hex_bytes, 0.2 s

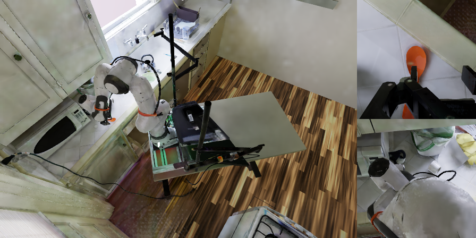R -565 1231 749, 14 98 14, 7 13 -99, 65. Camera 1294, 0 85 53, 100 0 0

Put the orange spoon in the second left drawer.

78477B8157B378C84A43F
